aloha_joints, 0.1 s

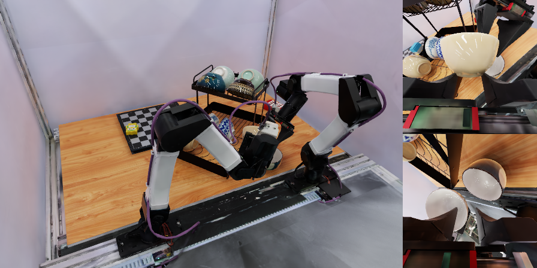R joints -3 65 45 -71 -36 28, 134 -197 134, 2 59 -80, -51 -69 -52, 48. L joints -93 103 48 36 -57 -2, 117 -117 123, 81 -56 -19, -59 -77 -23, 62. Camera -548 381 775, 74 -33 -58, -40 -92 0
[-1.627, 1.799, 0.833, 0.636, -0.996, -0.041, 0.71, -0.044, 1.127, 0.790, -1.231, -0.632, 0.493, 0.55]

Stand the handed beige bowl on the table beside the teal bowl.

[-1.627, 1.799, 0.833, 0.636, -0.996, -0.040, 0.54, -0.044, 1.127, 0.790, -1.231, -0.632, 0.489, 0.55]
